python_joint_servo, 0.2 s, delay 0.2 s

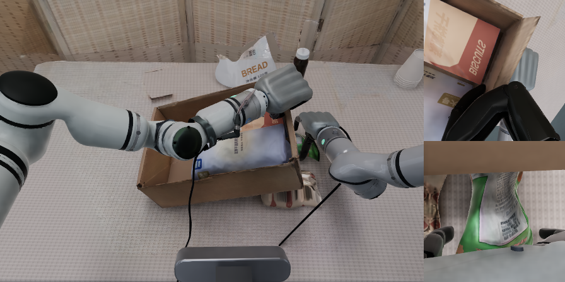R joints 58 -94 8 -70 -16 48 -44, 503 -197 31, -3 36 -93, 100 -2 -4, 95, tips -7 82 137, -13 160 139, -19 80 84, -35 83 78, -48 85 62. L joints -80 -97 -28 -76 50 33 62, 473 -133 204, 3 -34 -94, 40 -86 32, 14, tips 24 98 112, 48 111 132, 34 80 72, 52 83 65, 65 78 56. Camera 12 11 713, 59 4 -81, 3 -100 -3
right.servo_j([1.018, -1.649, 0.131, -1.221, -0.273, 0.836, -0.766])
right.gripper.move(0.095)
right.move_thumb(-0.007, 0.082, 0.137)
right.move_index(-0.013, 0.160, 0.139)
right.move_middle(-0.019, 0.080, 0.084)
right.move_ring(-0.035, 0.083, 0.078)
right.move_little(-0.048, 0.085, 0.062)
left.servo_j([-1.390, -1.697, -0.489, -1.320, 0.877, 0.575, 1.083])
left.gripper.move(0.014)
left.move_thumb(0.024, 0.098, 0.112)
left.move_index(0.048, 0.111, 0.132)
left.move_middle(0.034, 0.080, 0.072)
left.move_ring(0.052, 0.083, 0.065)
left.move_little(0.065, 0.078, 0.056)

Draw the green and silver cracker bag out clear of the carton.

right.servo_j([1.017, -1.692, 0.132, -1.169, -0.288, 0.829, -0.754])
left.gripper.move(0.000)
left.move_thumb(0.023, 0.098, 0.112)
